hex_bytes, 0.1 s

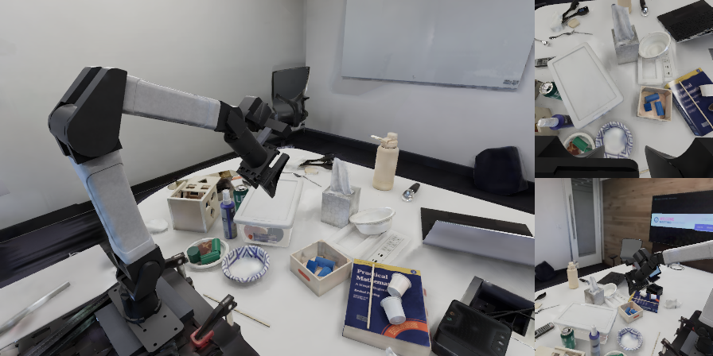R -25 365 672, 41 79 45, 68 6 -73, 61. Camera 663, -2 44 90, 100 4 0

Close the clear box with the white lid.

7FE8137EC7FC7F27DC293
